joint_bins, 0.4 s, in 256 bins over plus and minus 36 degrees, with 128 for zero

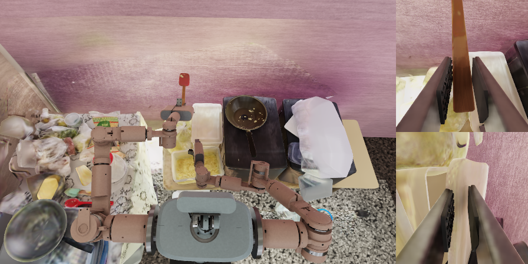R joints -47 111 4 -58 -25 72 0, 549 46 188, 91 11 -40, 40 2 92, 12. L joints -9 82 10 -92 -48 74 -94, 642 126 441, 76 -8 -64, -5 -100 7, 19. Camera -94 19 1506, 48 2 -88, 3 -100 0

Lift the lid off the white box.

118 134 110 143 84 132 159 0 128 128 128 128 128 128 128 0
